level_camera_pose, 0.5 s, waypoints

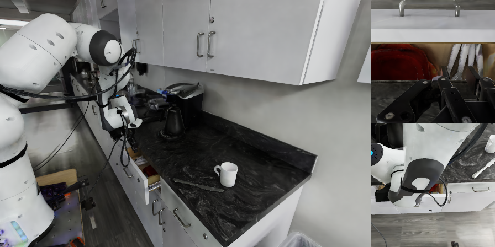R -299 559 966, 15 98 12, -58 -1 82, 30. Camera 545, 1 37 93, 100 -2 0
R425640491515598512442499582030

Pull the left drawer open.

R424648491515598509442501582030
